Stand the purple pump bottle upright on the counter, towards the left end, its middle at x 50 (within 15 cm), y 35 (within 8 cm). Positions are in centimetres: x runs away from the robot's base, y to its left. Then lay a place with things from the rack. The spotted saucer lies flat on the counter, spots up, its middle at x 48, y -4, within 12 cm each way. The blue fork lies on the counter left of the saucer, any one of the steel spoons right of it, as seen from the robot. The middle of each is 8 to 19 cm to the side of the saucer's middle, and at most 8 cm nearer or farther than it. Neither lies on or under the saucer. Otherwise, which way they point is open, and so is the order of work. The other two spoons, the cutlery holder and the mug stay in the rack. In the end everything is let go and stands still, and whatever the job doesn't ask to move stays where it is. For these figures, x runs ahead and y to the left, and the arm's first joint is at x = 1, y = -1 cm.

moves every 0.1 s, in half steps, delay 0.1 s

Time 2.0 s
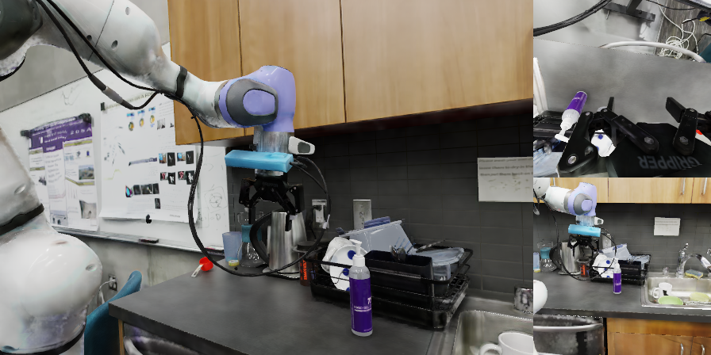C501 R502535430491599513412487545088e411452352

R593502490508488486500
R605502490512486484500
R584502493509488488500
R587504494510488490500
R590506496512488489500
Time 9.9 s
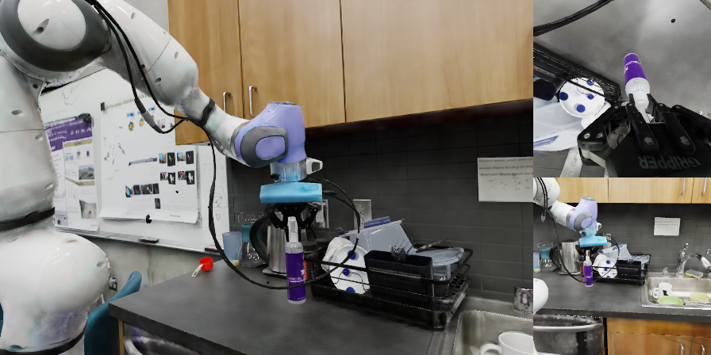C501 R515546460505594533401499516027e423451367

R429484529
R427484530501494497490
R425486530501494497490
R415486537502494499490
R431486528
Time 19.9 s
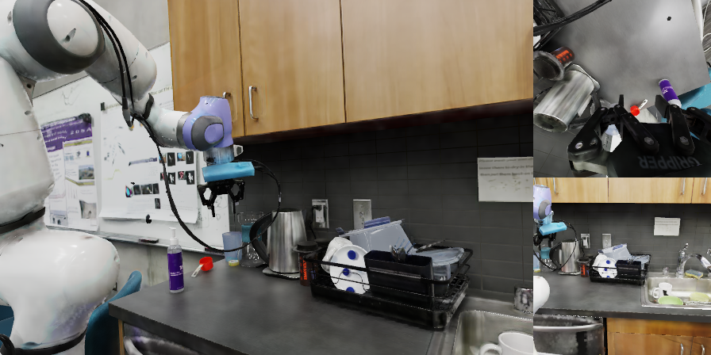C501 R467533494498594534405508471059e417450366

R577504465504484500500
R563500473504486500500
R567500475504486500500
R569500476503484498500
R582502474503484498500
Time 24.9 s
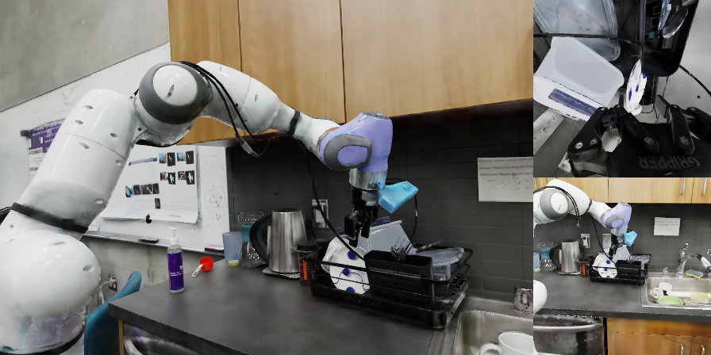C501 R561553470495592538428523435059e455470401

R497496499
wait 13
R497512502
R496526509500502500500
R496538514
R499544522
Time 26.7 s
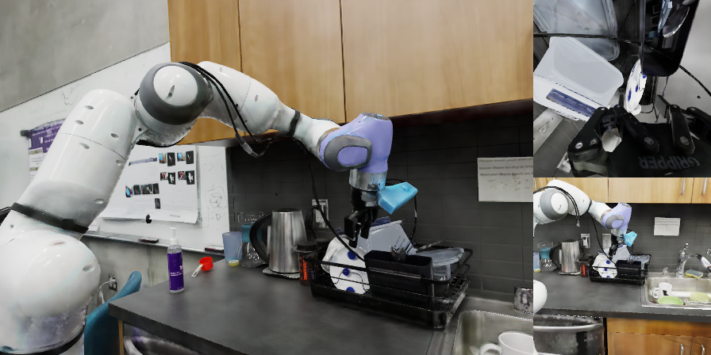C501 R561554470494592538428522434059e455470401

R503544526502504496500
R506544527502504496500
R509536523501502495500
R510530522501502495500
R511522519501502495500
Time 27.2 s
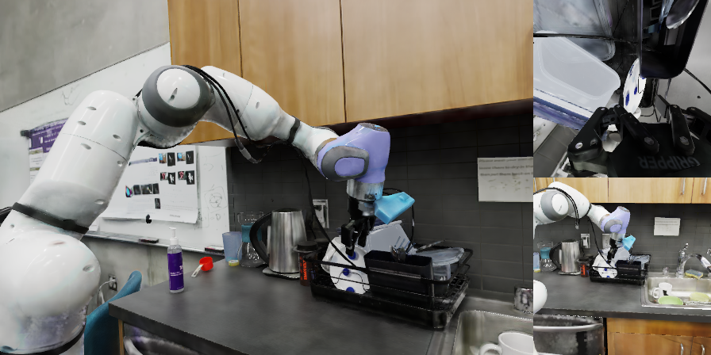C501 R559559472494592538427522435059e455471402

R512516516
R512512514
R512512514
R512512514501500495460
R510510513501500495460
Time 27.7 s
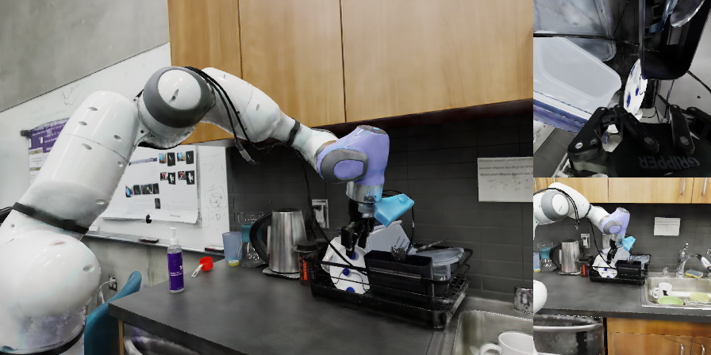C501 R560560473495592538427523436058e456471402

R506508510501500497460
R503504505501498497460
R503500501500498500464
R501500497500498500475
R501500497500500500485
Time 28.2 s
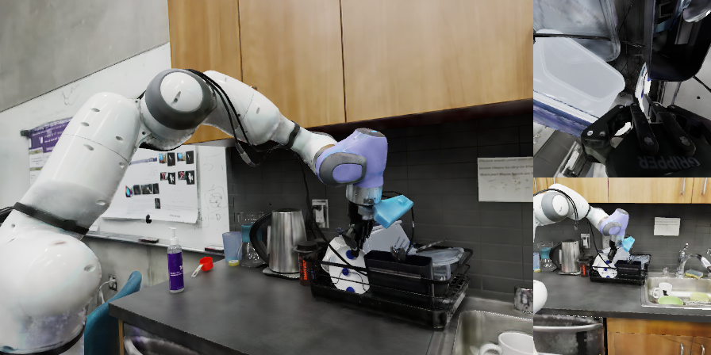C501 R561562474497592539427525436011e456472403

R501500497500500500495
hold
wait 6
R499476498
R496454500
R491414501503500498497
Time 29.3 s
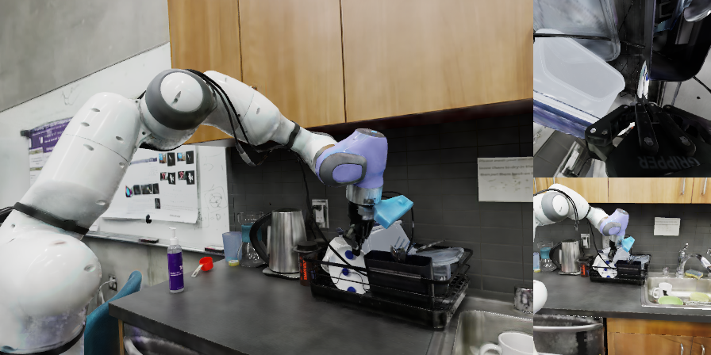C501 R561562474497592539427525436004e455471403

R483376503507500496497
R471346498516500491497
R460330491522502485497
R446332483526502485497
R433338476529502483497
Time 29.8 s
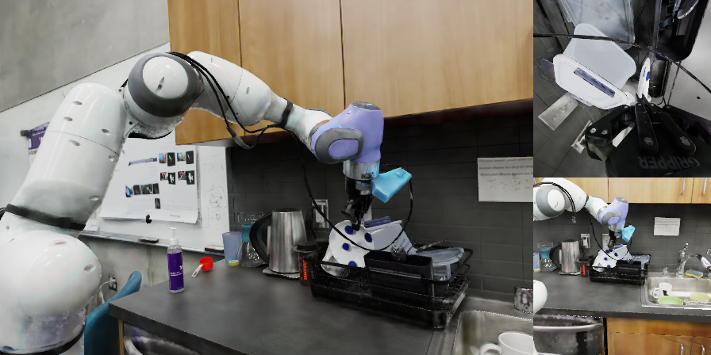C501 R561541475503588547429535438004e450465396

R417388460521508497497
R403434448513514511497
R406472448505516520497
R405494444499522526497
R403502440496524533497
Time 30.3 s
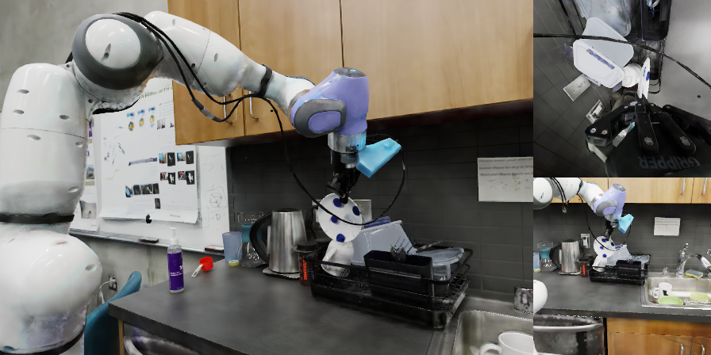C501 R552524468506583556427542446004e439456383

R411500445495522531497
R408502445495524535497
R408506440493528541497
R412518447493532543497
R418528455492532546497
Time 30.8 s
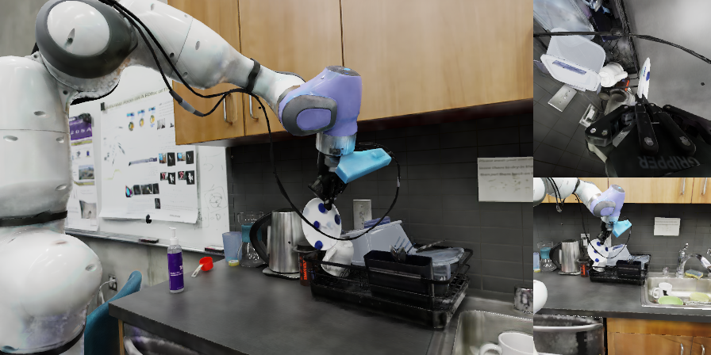C501 R538527458496585553413524457004e432453375

R428538468490534547497
R437544479490534547497
R442548487491534549497
R448548493491534549497
R451550496493534548497
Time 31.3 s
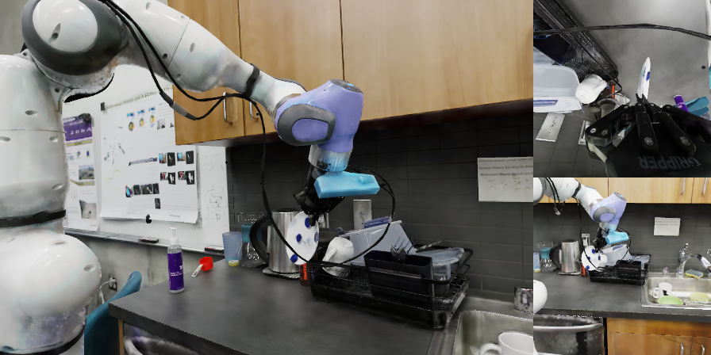C501 R527536452483584551404496473004e431452373

R457550497491534549497
R458550499491534549497
R458550499492536551497
R458550499492536551497
R458550499492534551497
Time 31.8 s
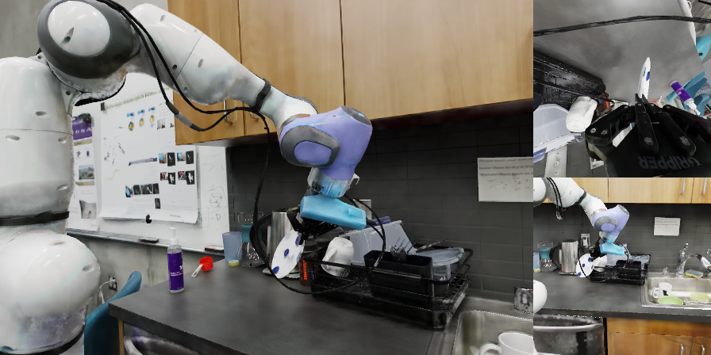C501 R519548451470580552405469493004e434453376

R457548497491534549497
R458548499491534549497
R456546500492534551497
R456546500492534551497
R456546500491534552497
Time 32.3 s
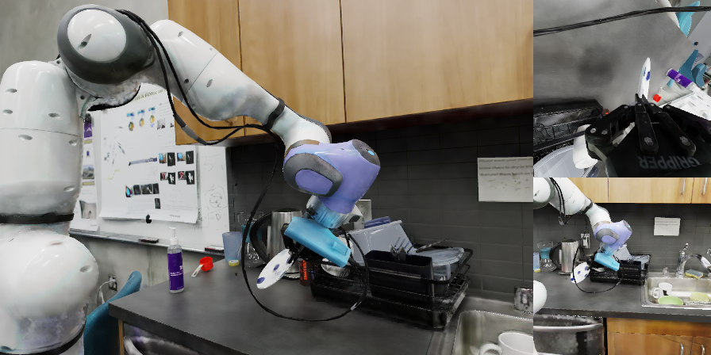C501 R512559451459572556418444512004e439455380

R458548499491534552497
R456546500491534552497
R456546500491532552497
R456546500491532552497
R458546499492532551497
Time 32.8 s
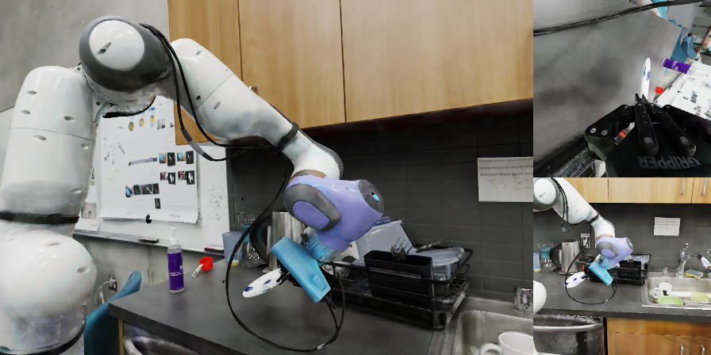C501 R504571450451562562441425529004e444458384

R465554499494528545497
R470556501494522538497
R478554501495518531497
R482544506496514525497
R488534507498508520497
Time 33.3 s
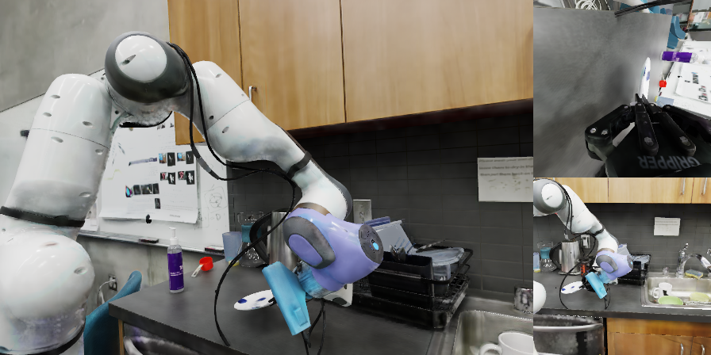C501 R500582449449554567460416538004e450462389

R492524509499506514497
R494516510500502512497
R497510511502502508497
R499508510501500506497
R502506511
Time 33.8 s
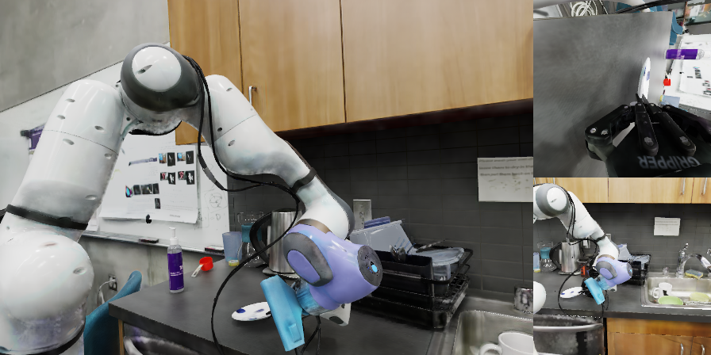C501 R498590448448553568468415541004e454465392

R503508510
R503508510
R505504509
R505504509
R505504509
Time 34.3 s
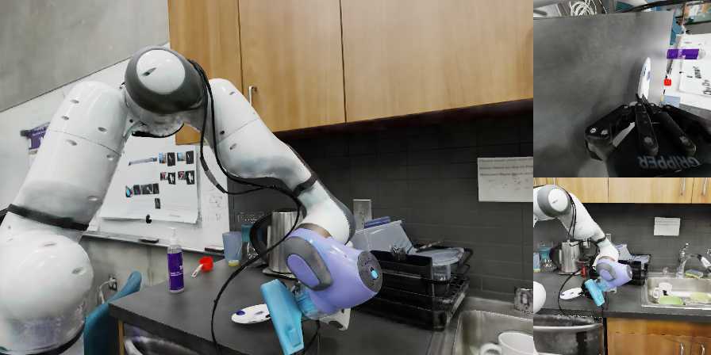C501 R497592448448552568468415541004e455466393

R505502509
R505502509
R504502507
R502502508
R501502506
hold
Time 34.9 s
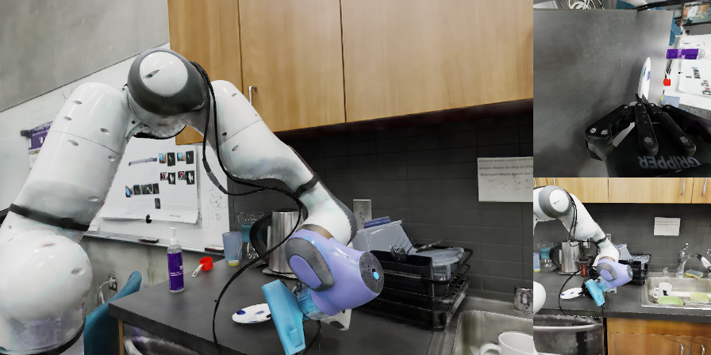C501 R498592449448551568468414540004e456467394

hold
hold
hold
hold
R499500498498502501514
R499500498498502501512
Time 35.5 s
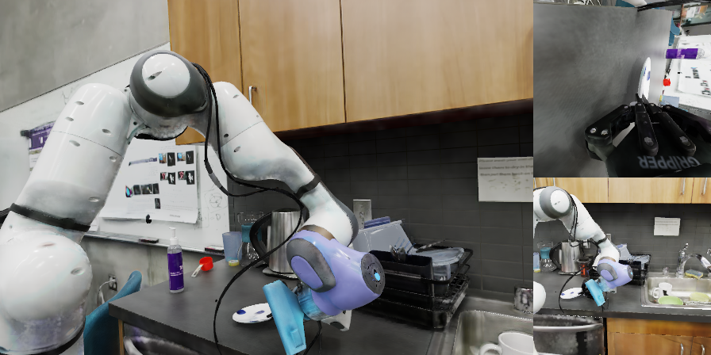C501 R498592450447551568469414540004e456467394

R499500498500500500511
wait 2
R500496500
R500496500
R500496500
R500496500
R500496500
R500496500
R513494483
R525492467
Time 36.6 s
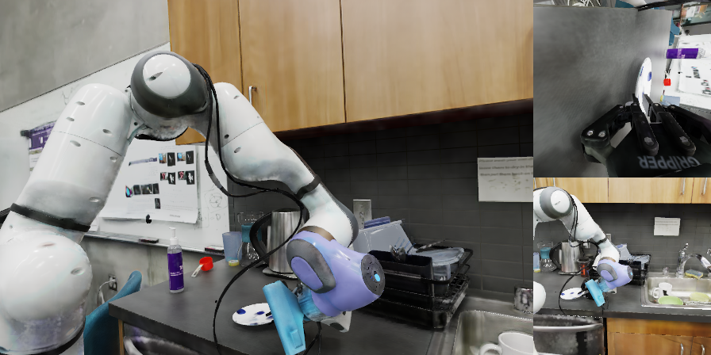C501 R498593450447551568469414541015e456467394

R539466448499492494500
R544440433495482487500
R546408432491470480525
R544388440488464472525
R545392453486460469523
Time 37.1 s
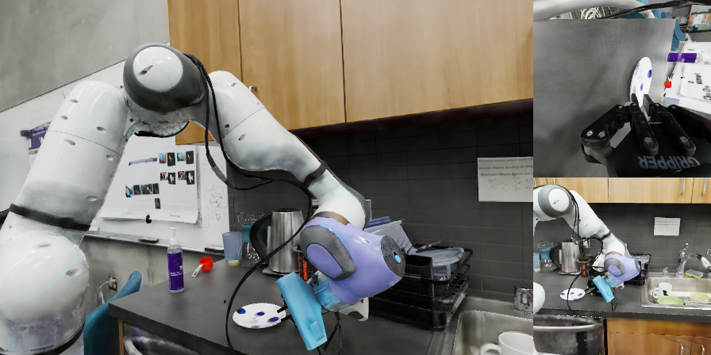C501 R506585441447557563460418540022e456465390

R545408465485458470513
R546426471483458471500
R547442473480458470500
R550450474480456470500
R550450474480454470500
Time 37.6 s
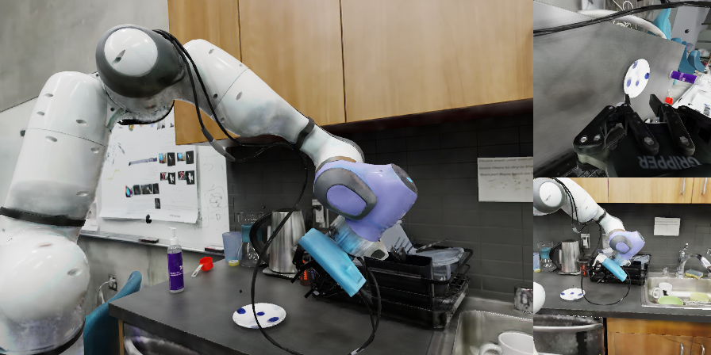C501 R517568435448573545434433533041e449461385

R551448473482454469500
R553446472482452469500
R555446471482452469500
R556444472482452469500
R556444472482452469500
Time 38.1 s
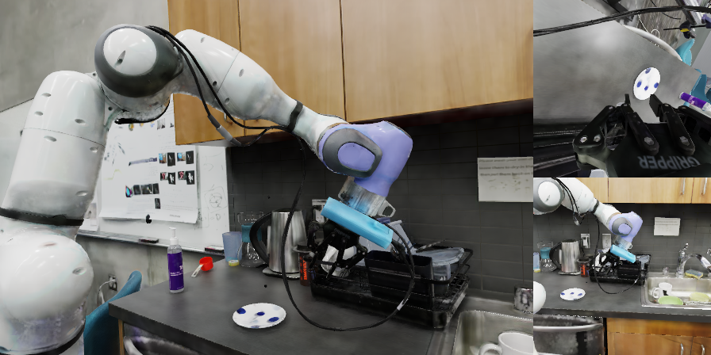C501 R527559432456586526416450521041e448460386

R554444473482452469500
R554446473482452469500
R557446474484452468500
R559446475483452466500
R560446477483452466500
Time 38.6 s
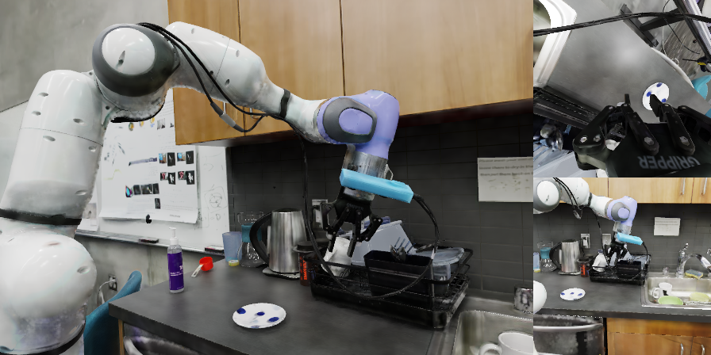C501 R539547427473596505404473499041e446459386

R562448480483452466500
R562448483483452466500
R565458488483452466500
R567466492483452466500
R571480503483452466500
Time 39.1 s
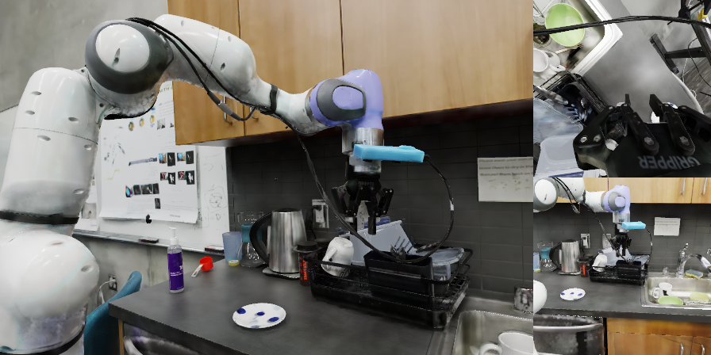C501 R552537423496600492403494475041e444458386

R575490510483452466500
R578508520481452467500
R581522525481452467500
R582536531479452468500
R582544534480454470500
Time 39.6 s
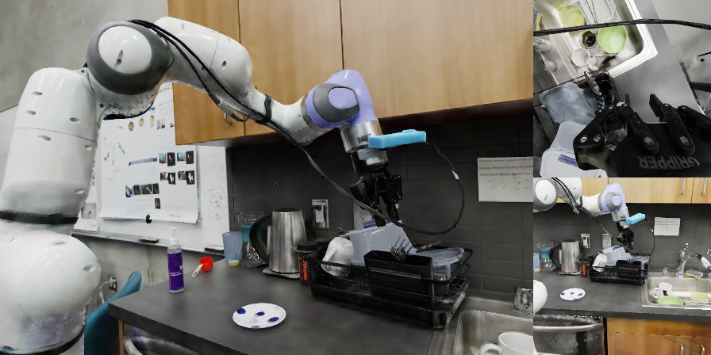C501 R567533426522596486414513451041e443458387

R562540527484464479500
R553536525485468481500
R549530520486472483500
R545526518487474485500
R539526515486476487500
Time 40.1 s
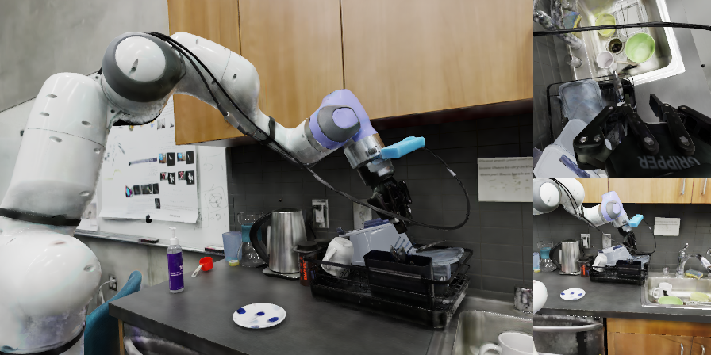C501 R579537431539591485426520436041e446461391

R528524509488480491500
R525522507489482493500
R524520505492484493500
R523520503492486493500
R522520501492486493500
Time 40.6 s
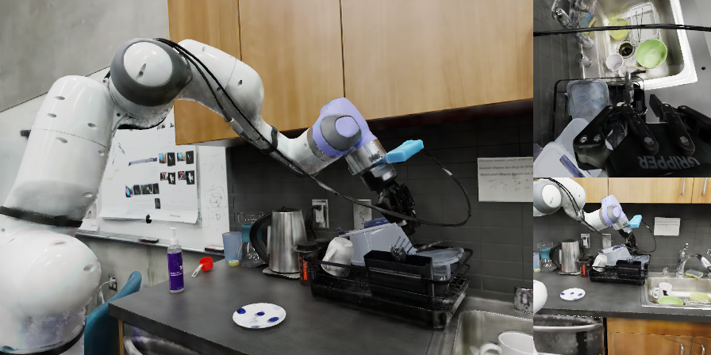C501 R584539434547587486435523428041e448462393

R522522501490486494500
R522522501490486494500
R516522500490488494500
R512518497491490496500
R507516496492492498500
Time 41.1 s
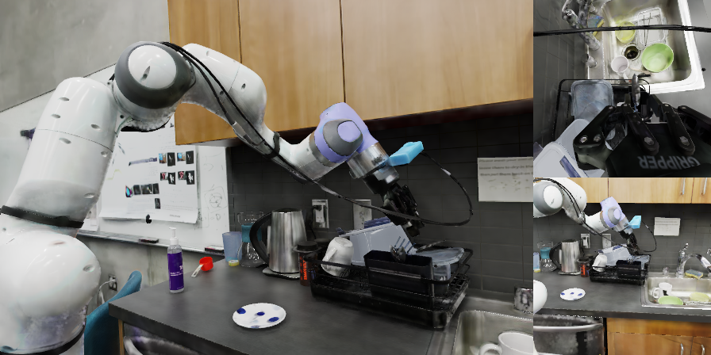C501 R587540436551585487439524425041e449463394

R506516494493494500500
R504516495493494500500
R503516494493494500500
R504514495496496500500
R501510497
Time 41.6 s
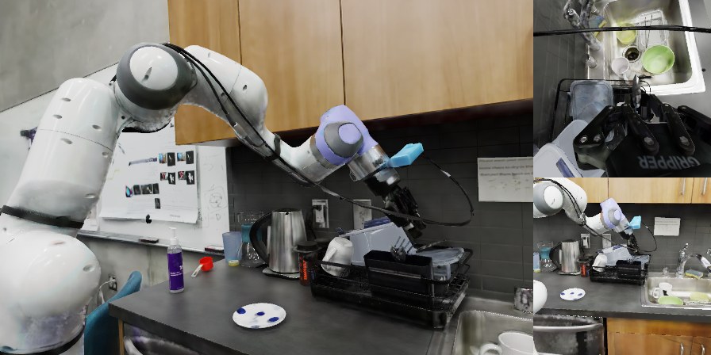C501 R588541435552585486441523423041e450464394

R500504500
hold
R497498502
R497498502
R497498502
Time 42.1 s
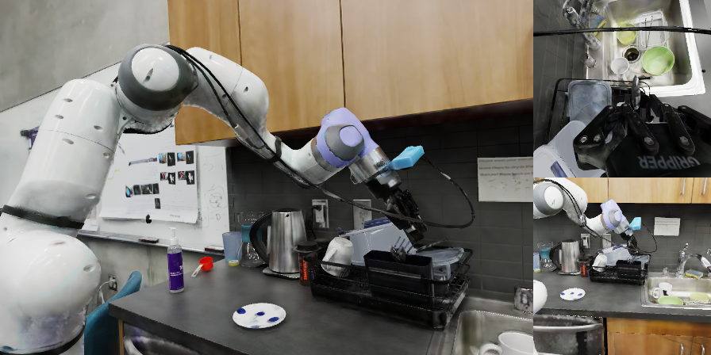C501 R589542435552584485441522422041e450464395

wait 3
R508512498
R516524495
R520530495
R523534496
R525532495
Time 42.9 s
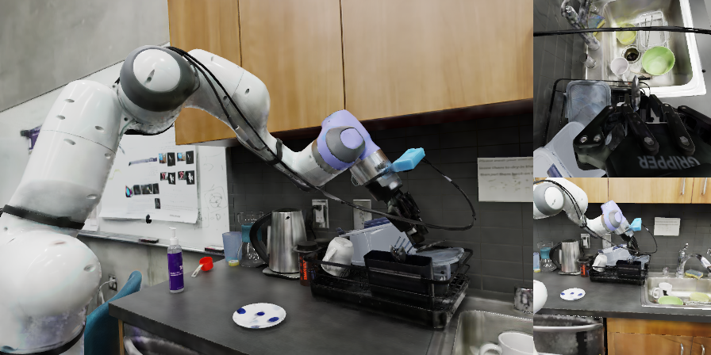C501 R589544434552584485441522422041e451465395

R524528498
R524522498
R523520500
R523518500
R524516502
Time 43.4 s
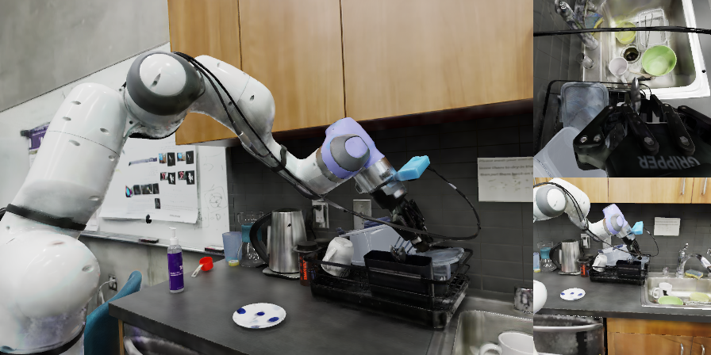C501 R591549433552584485441522422041e453466397

R523512503
R521508504
R519504505
R517502506
R516502507
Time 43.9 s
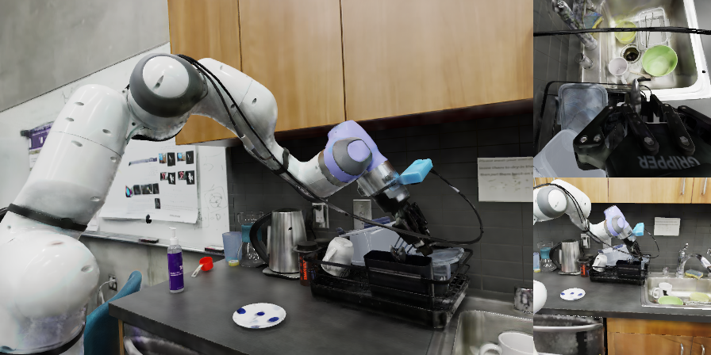C501 R592550433551584485441522422041e454467397

R510502506
R505502504
hold
hold
hold
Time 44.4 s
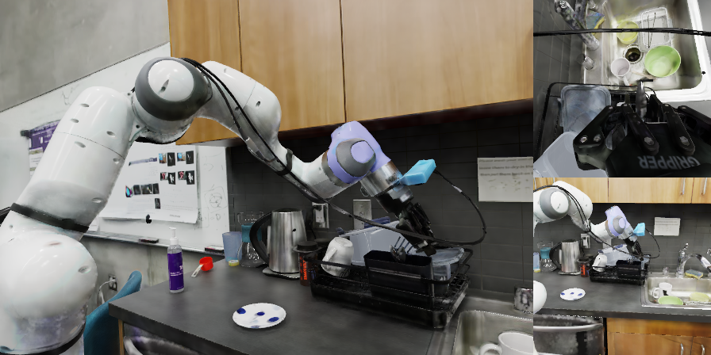C501 R594551434552584486441523422041e455468398

R496498498
R496498498
R496498498
R496498498
R496498498
R496498498
R496498498
R496498498
R497498499
R497498499
R497498499
R497498499
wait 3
R498502501500500500460
R498502501500500500460
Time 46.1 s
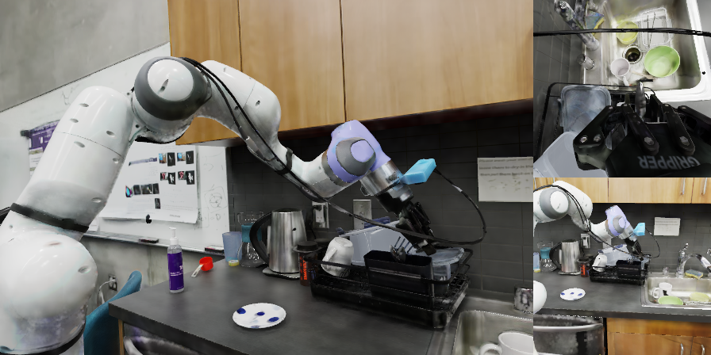C501 R594550433551584485441522422039e455468398

R498502501500500500462
R498502501500500500472
R498502501500500500482
R498502501500500500482
R498502501500500500482
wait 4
R497480499
R496458500
R494420497
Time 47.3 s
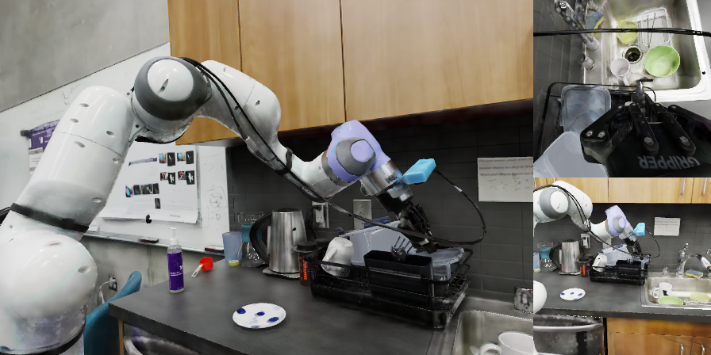C501 R594550433551585485441522422018e455468397

R494386494501498497490
R500360484508498493490
R503350473512500489490
R505348460517500486490
R509350451521500484490
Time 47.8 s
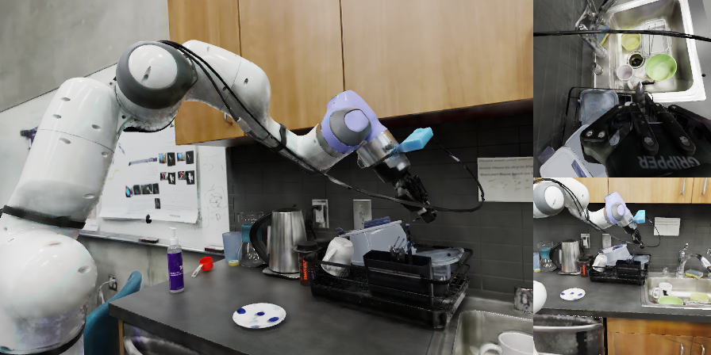C501 R593530432554583489442528423018e450463392

R496366438523504487490
R484382428525506490490
R462430425522510499490
R442474423519512505490
R428508424518514511490
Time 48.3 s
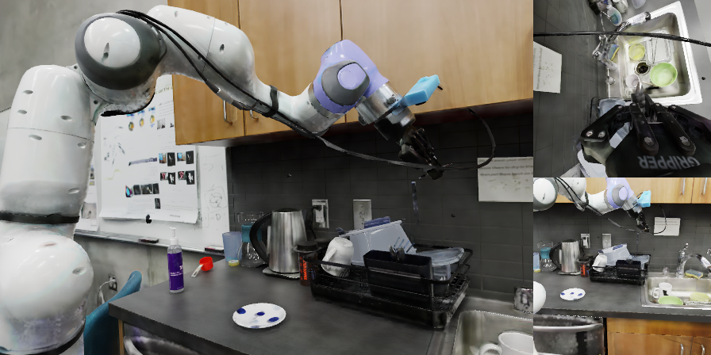C501 R592507421559580498442541430018e442457381

R443516445512510509490
R440522447515514510490
R435524447519518512490
R427526438520522514490
R420536445523526517490
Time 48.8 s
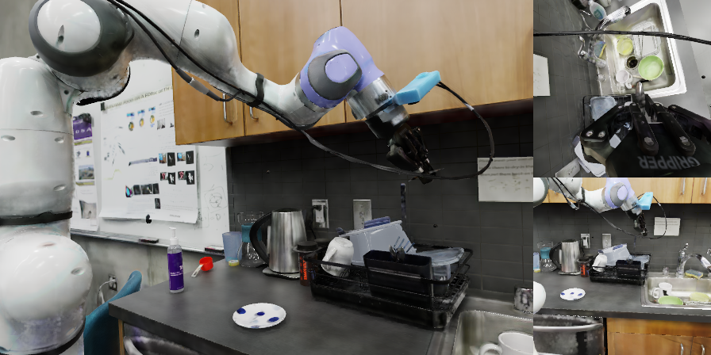C501 R581509411553585500434541437018e434453373

R415544457525530520490
R427542470523526517490
R433550488524528518490
R436558500524530518490
R447552505521528516490
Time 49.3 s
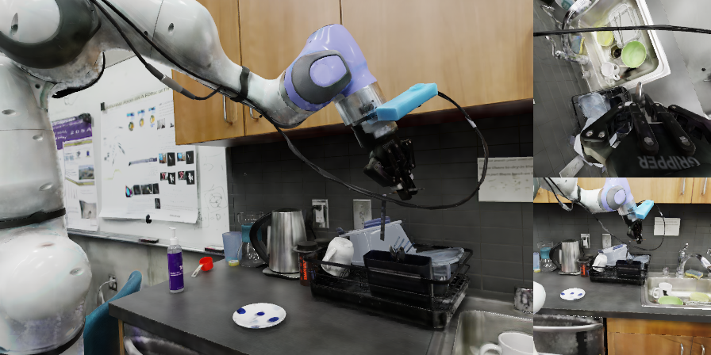C501 R568517406543590505422539452018e427451366

R446556510522530518490
R442558515524530518490
R450548513522528518490
R447552512522528518490
R443554514524530518490
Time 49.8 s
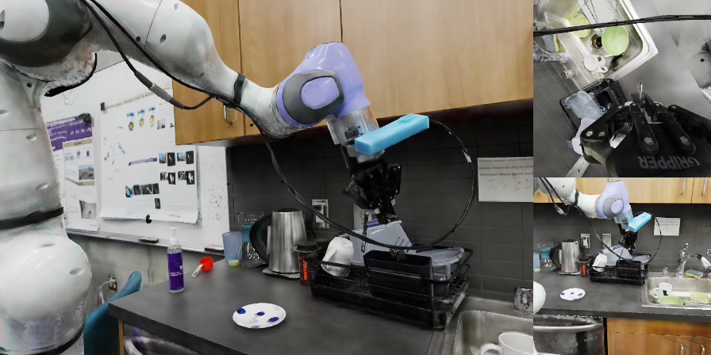C501 R559528408533594510412534467018e425451364

R450546513521528516490
R448550514522530518490
R444554516523532517490
R452546514521528516490
R451550515522530515490
